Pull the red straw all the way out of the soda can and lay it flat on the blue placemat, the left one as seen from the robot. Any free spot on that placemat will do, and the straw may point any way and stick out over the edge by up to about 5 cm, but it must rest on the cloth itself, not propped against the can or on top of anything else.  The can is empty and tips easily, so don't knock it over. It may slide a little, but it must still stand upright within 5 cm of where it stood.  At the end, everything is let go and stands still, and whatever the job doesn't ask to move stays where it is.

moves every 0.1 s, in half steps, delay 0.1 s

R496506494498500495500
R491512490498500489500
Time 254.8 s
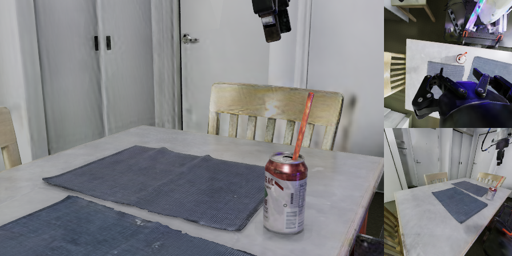C513 R537507418525597504464513408089e602404337

R482524480493500478500
R475532474492500469500
R470536472489500460500
R468538476489500454500
R470538483489500449500
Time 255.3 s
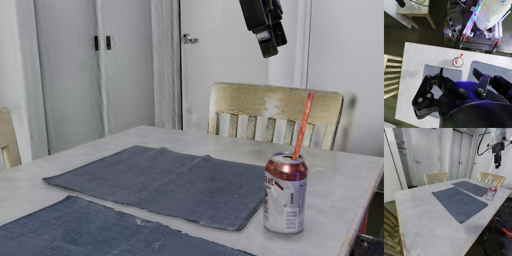C513 R535513412537593499467513406089e594404342

R474538489489500447500
R482536496489500447500
R487532502489498447500
R492526505492498452500
R492520510493498455500
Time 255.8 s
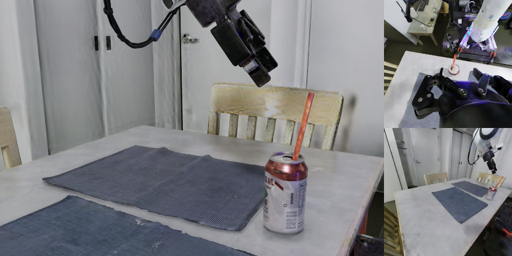C513 R533521407563577492472513405089e574406353

R494512511496500464500
R495504513498500470500
R495496513501500481500
R495490513502500488500
R494486511505500493500
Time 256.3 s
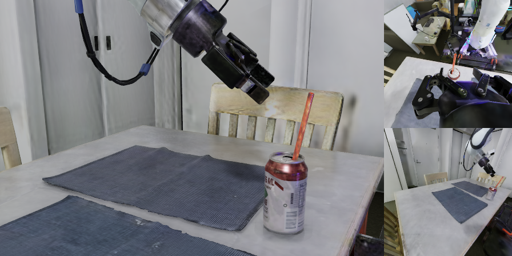C513 R533526407575565489475512404089e562411360

R497484509505498493500
R497484508505498493500
R497486508505498493500
R496490505
R497496503
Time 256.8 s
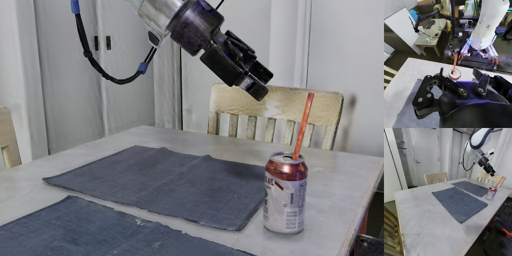C513 R532524408577563490476514404089e561412360

hold
hold
hold
hold
hold
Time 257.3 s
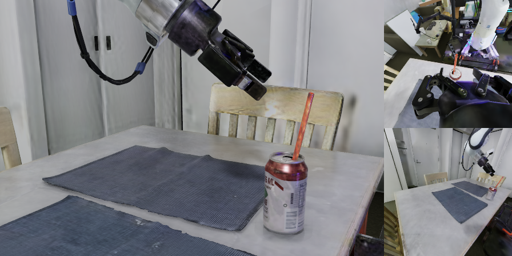C513 R532524408578562491476515404089e560412361

hold
hold
R515512499499500502488
R531526496499500502488
R553546494499500502479
R569562493501500503488
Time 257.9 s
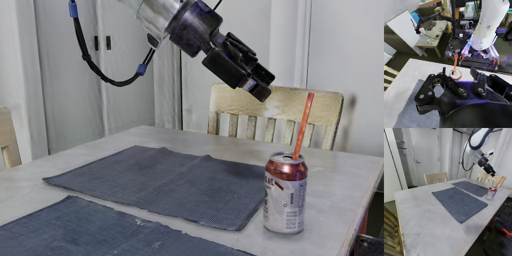C513 R534525408579561491477515404076e560412361

R573566493502500505477
R572560490502500505487
R559546490502500507476
R546532491502500507485
R530518494501500509476
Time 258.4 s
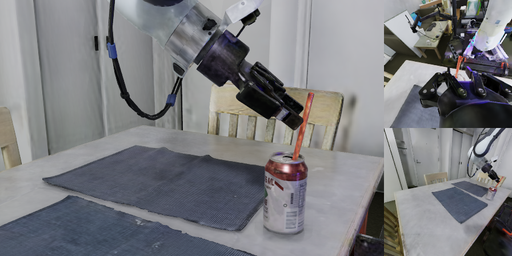C513 R545536407580560490477516404045e560412362

R519508494501500509484
R514502497503500510464
R512500496503500510472
R512500496502500507474
R512500496502500507485
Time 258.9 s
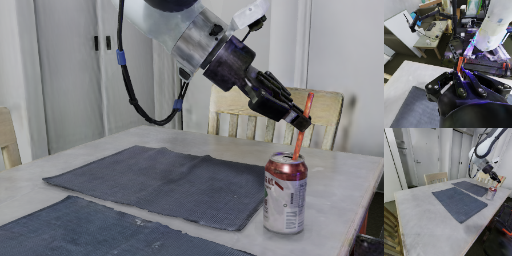C513 R546536407579560490477516404012e561412362

R512498496502500507493
R510496497501500504493
R505496498501500503493
hold
hold
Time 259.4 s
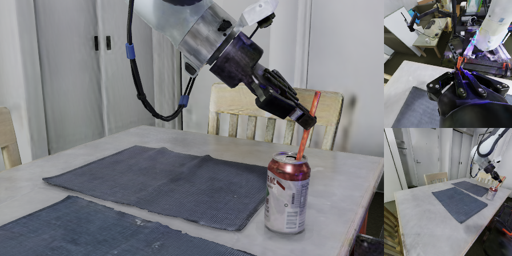C513 R547536406577563491476516404008e564410360

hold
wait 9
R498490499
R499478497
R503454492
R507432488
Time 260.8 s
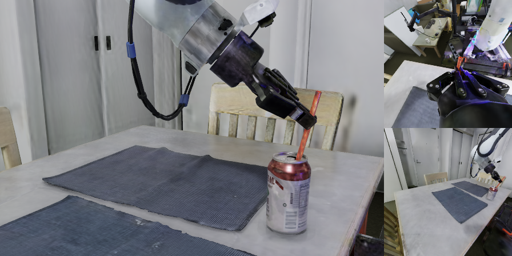C513 R547535406577563491476516404008e565410359

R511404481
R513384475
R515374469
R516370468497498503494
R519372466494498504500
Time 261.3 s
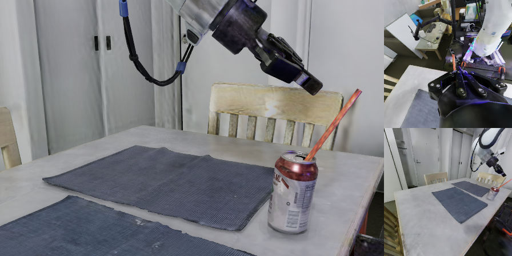C513 R549518404578562492475518405000e573407354

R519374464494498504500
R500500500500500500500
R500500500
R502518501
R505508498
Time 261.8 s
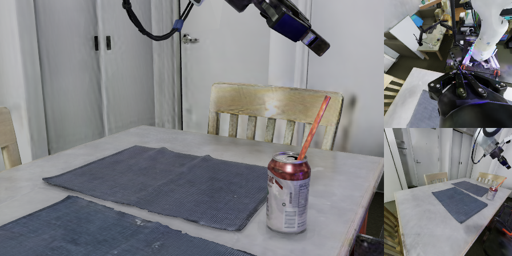C513 R550509403578562492476519405000e580405349

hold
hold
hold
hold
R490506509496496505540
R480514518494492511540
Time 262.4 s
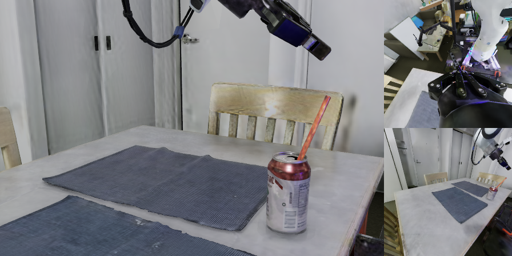C513 R550510403578561492476519405002e578405350

R464530527488486517540
R455542537481480523540
R453554536478478526540
R455560530475476527540
R463556519478480524540
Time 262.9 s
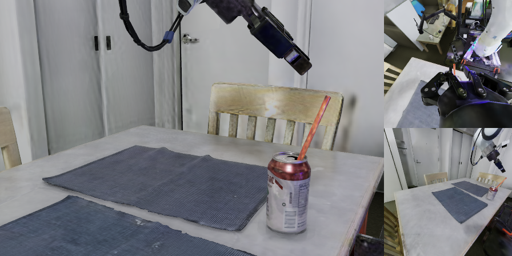C513 R543516408571570496484511402047e577405351

R472552507480484520537
R484536496484490515528
R491524488486496510519
R497514486489498507509
R497512486492500505500
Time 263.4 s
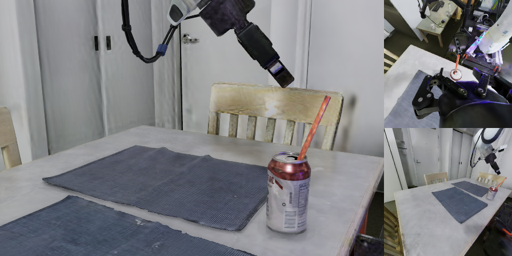C513 R539522412566575498493504400089e576406353

R498510487492502505500
R498510487492502505500
R500508489492502504500
R500506494
R501504496
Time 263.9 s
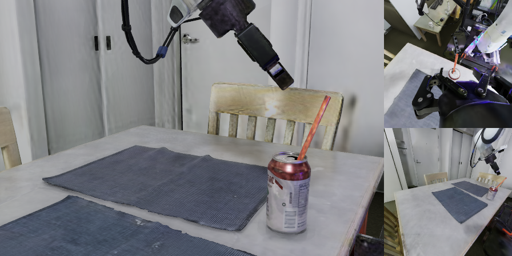C513 R539523410565576496493500400089e576406353

R501502498
hold
hold
hold
R513512498502500501488
R525526496503500499488
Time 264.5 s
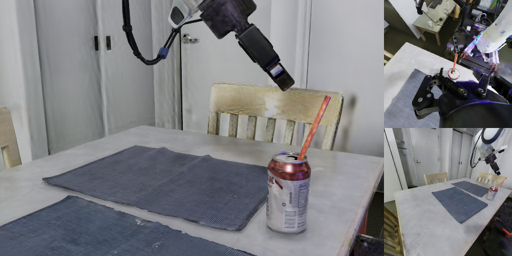C513 R539524410564577495492499400086e576406353

R544544495505500498479
R557554495506500496488
R560554499508498495477
R558548504511498493487
R546536508511498493476
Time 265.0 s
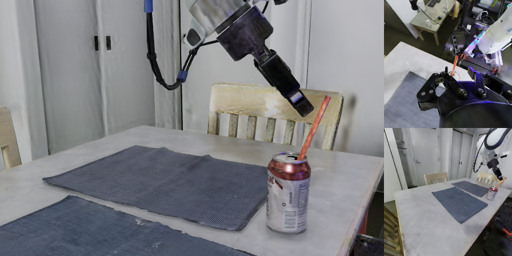C513 R546533408564576493492498400060e576406353

R535526510510498495485
R521512512510498497477
R512504513510498497484
R508498514510498497463
R508496514510498497472
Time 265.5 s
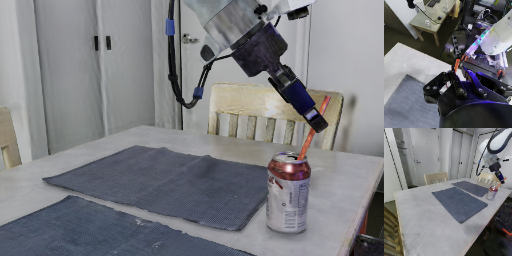C513 R551537407565576494491499400028e576406354

R508494514508498496474
R508492514508498496484
R507492509508498496492
R506492507505498498492
R505492504503498497492
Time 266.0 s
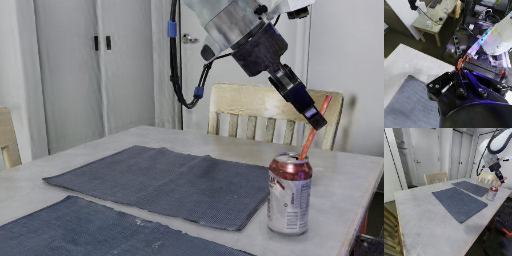C513 R551537408565576496492502400008e576406354

R504492501
R504492501
R504492501
R504494499
R503494499
R503494497
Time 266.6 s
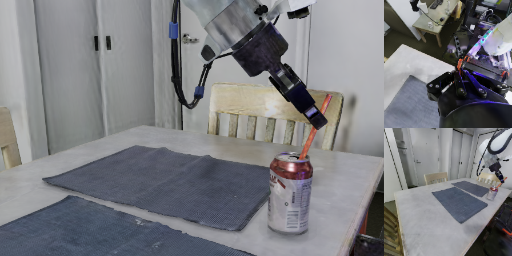C513 R552537409566575497493503400008e576406354

R501494496
R501494496
R501496496
hold
hold
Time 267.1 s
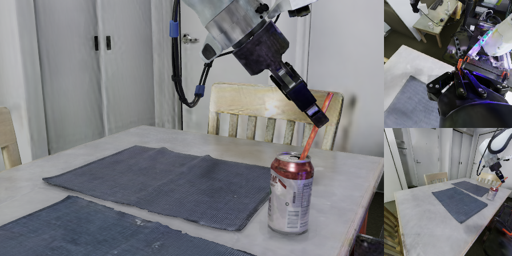C513 R552536409566575497493503400008e577406354

hold
R503490499
R506478500
R513456498
R518440498
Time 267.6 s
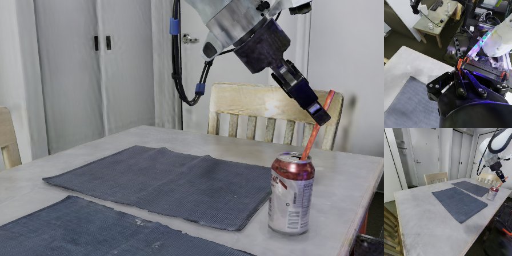C513 R553534409567574497492503400008e580405352

R525418496
R529404496
R534396495498498506492
R536394494498496506492
R538396495496496505492
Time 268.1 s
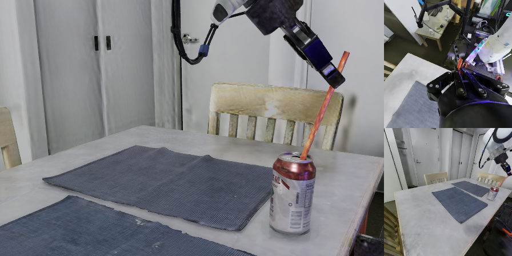C513 R557519408568574498491505401008e589404345

R538396495496496505492
R532414499496498505492
R525430501496498505492
R513456505494496504492
R504478508495496502492
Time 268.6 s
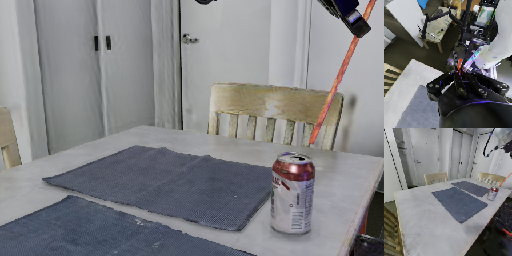C513 R564501405567575498491506401008e602404336

R498492510495496502492
R496498511493498502492
R496500511494498500492
R496500511494498500492
R494500511
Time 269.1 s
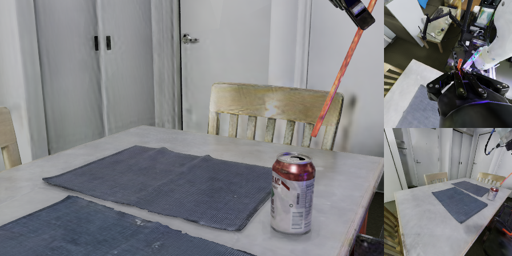C513 R565500406566575499492505400009e604404335

R494500511
R493500508
R494502504
R496502501
hold
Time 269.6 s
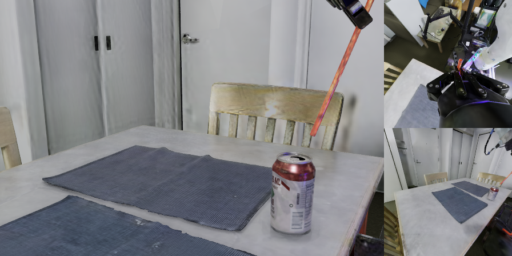C513 R564499407566575498493503400008e602404336

hold
R499500496
R499500496
R499500496
R499500496
R499500496
R499500496
R499500496
R481500495498496506492
R461498496497494509492
R424500498492486516492
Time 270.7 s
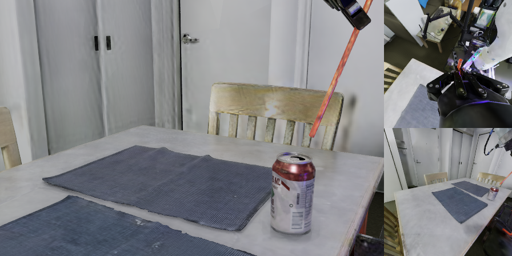C513 R563500407566575497493502400008e601404336

R393504501490478522492
R363512503486472527492
R345520505483470528492
R335532508482468527492
R335540510482468527492
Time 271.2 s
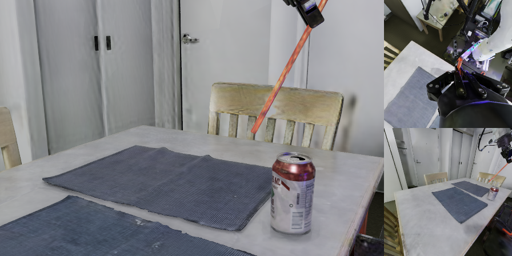C513 R544500406553585499506495400008e598404339

R334550512482468527492
R336556511480468527492
R339562509480466527492
R341568510482466527492
R343576509481466529492
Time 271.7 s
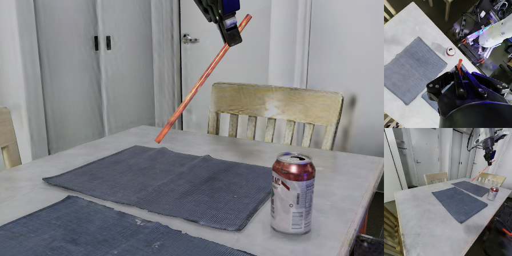C513 R514508406535594497528486405008e585404346

R346584508481466529492
R352592510480466531492
R354598508480466531492
R361606509480464531492
R363612507480464531492
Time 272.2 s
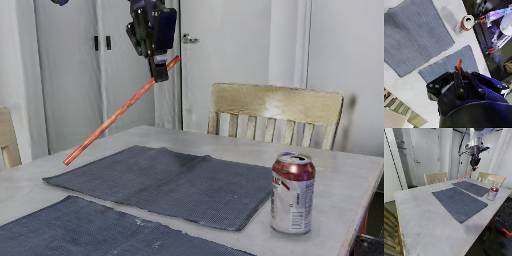C513 R488522406516598490550483415008e570408354

R370620506481462534492
R376628508481462534492
R388634508481462536492
R397638509479462535492
R409642509479464535492
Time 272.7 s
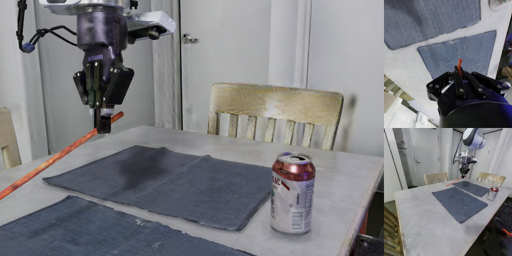C513 R466542405498598478571487431008e554416363

R417644510480464537492
R433634508481466534492
R447624506484470532492
R460604505487476525492
R469586504490482522492
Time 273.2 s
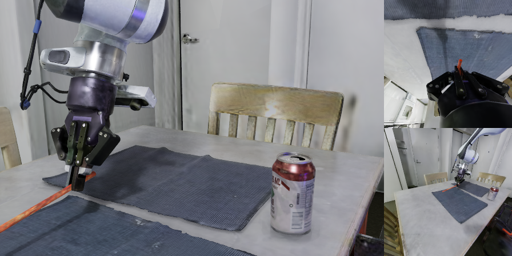C513 R455564406484592464586495449008e543430376

R475568504495488515492
R478554501497494509492
R484542498500498506492
R486534497
R489526496
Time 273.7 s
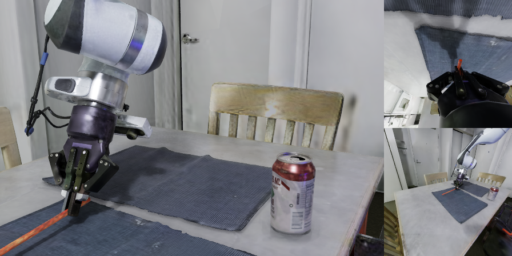C513 R452574407481589460589499454008e540438383

R492522497
R494520498499498502522
R494518498499498502522
R497518497499498502540
R498518495499498502540
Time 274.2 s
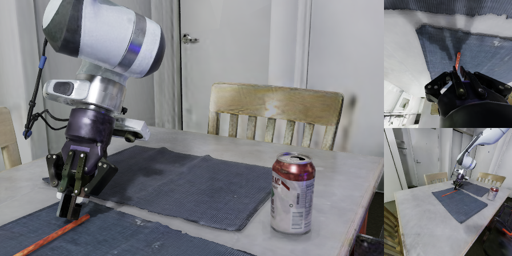C513 R451575407480589460589499455024e539439383

R499516497499500502532
R498512499501500503523
R497506501502500501513
hold
hold
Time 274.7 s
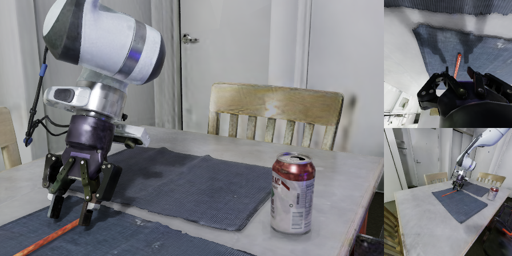C513 R451578406480589459589500455061e539440384

hold
hold
hold
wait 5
R503480499500500500529
R503462499500500500529
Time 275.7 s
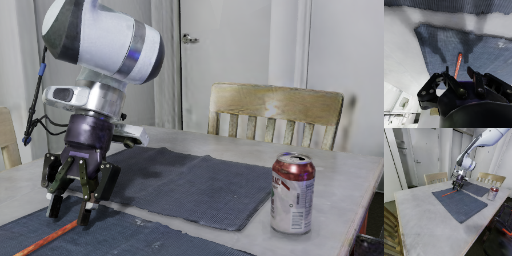C513 R451577406480589460589500455062e539440384

R504424499500500500526
R507392498499500497516
R513360494497500497506
R520342492
R528358493
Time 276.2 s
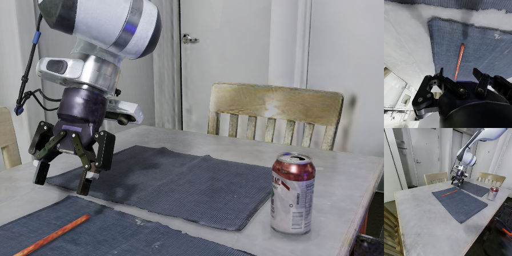C513 R447560407477588459589503455089e543434381

R536384494500500494500
R539430493501500492500
R539470493501500492500
R536494494499500491500
R534504495499500491500
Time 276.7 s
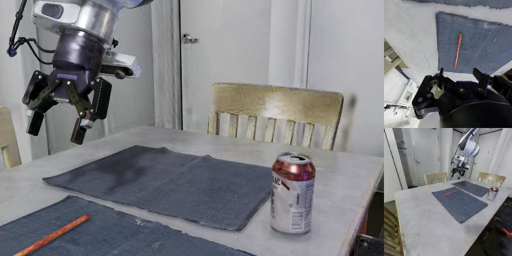C513 R447545407476588460589504455089e548426376

R530502498499500491500
R527498501501500492500
R523496502500500494500
R515494499
R510494497
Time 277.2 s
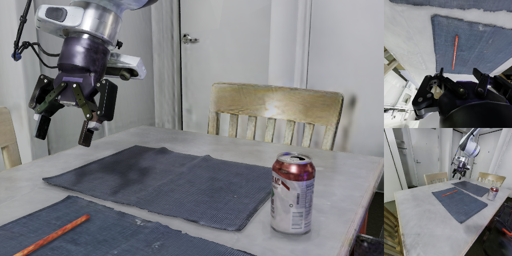C513 R450547407479589460589500455089e549425376

R505494498
hold
hold
hold
hold
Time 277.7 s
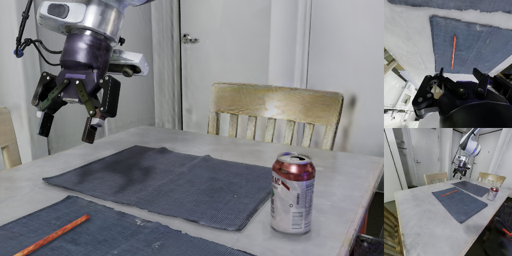C513 R451545406480589460589500455089e550424375

hold
hold
hold
hold
hold
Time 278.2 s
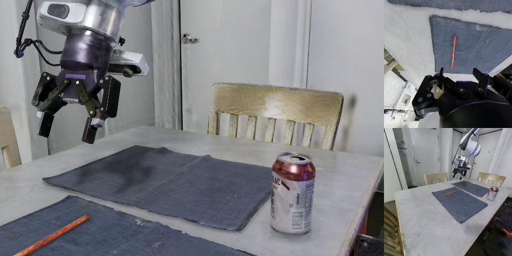C513 R452545406480589460589500455089e550424375

hold
hold
hold
hold
hold
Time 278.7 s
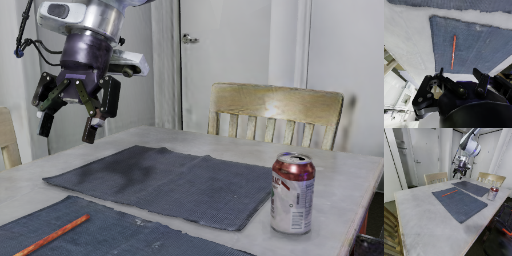C513 R452545406480589460589500455089e550424375

done
